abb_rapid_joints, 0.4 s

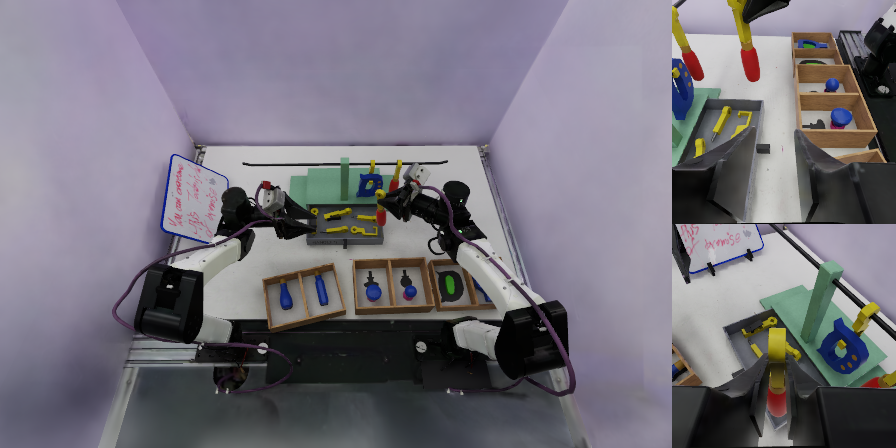R joints 12 69 46 14 -45 -10, 333 -114 255, 54 84 -12, 84 -53 6, 12. L joints -12 82 40 44 77 -2, 278 77 228, 2 -100 0, -100 -2 1, 34. Camera -165 7 950, 52 1 -86, 0 -100 -1
T_ROB_R: MoveAbsJ [11.8,68.9,45.6,13.8,-44.9,-10.3], vmax, fine, tool0;
T_ROB_R: g_MoveTo 11.8;
T_ROB_L: MoveAbsJ [-11.9,82.4,40.3,43.6,76.8,-2.2], vmax, fine, tool0;
T_ROB_L: g_MoveTo 34.4;

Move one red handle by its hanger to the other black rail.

T_ROB_R: MoveAbsJ [18.7,75.8,50.5,11.6,-52.6,-11.6], vmax, fine, tool0;
T_ROB_R: g_MoveTo 0.0;
T_ROB_L: g_MoveTo 34.3;
